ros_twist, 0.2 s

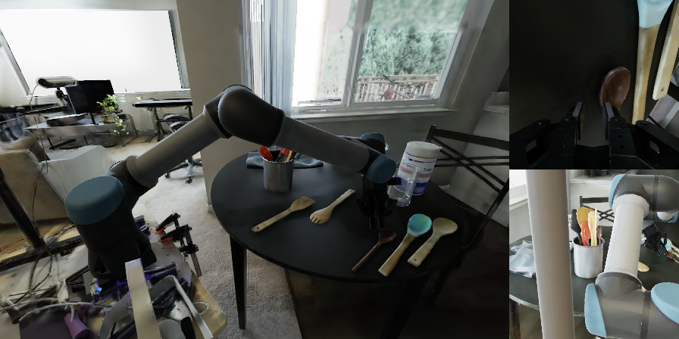R 653 -447 33, -44 -38 -81, -16 -86 49, 20. Camera 7 -570 509, 60 67 -45, 73 -68 -3

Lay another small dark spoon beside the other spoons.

twist: {linear: {x: 0.011, y: 0.098, z: 0.174}, angular: {x: 0.10, y: -0.22, z: 0.06}}
gripper: {position: 0.020}
